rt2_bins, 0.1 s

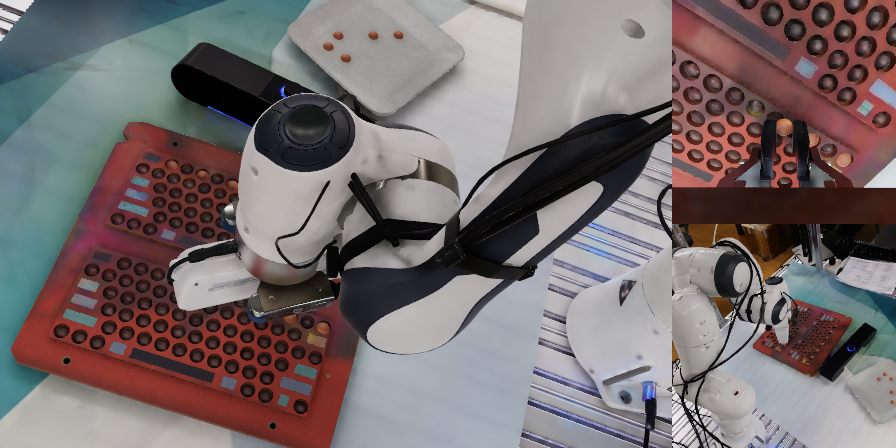R 429 144 36, 0 2 -100, -81 -59 -1, 14. Camera 385 415 733, 1 -50 -87, -93 -31 18

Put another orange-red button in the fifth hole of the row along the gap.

0 128 128 128 128 128 128 224
